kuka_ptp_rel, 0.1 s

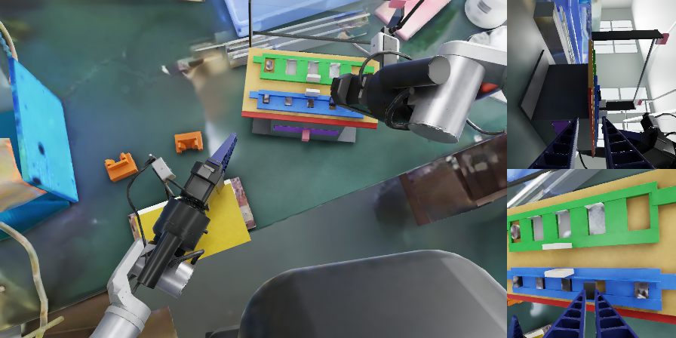R joints -69 -72 73 -108 -69 44 -8, 448 -172 146, 43 27 -86, -27 -87 -41, 11. L joints -5 25 -35 -83 10 -25 -8, 417 37 105, 82 -57 0, 0 0 100, 27. Camera 152 36 919, 24 -4 -97, -15 -99 0

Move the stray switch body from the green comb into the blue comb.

R: PTP_REL {A1 0.02, A2 0.21, A3 0.18, A4 -0.65, A5 2.25, A6 0.54, A7 1.78}
R: GRIP(3.9)
L: GRIP(28.3)
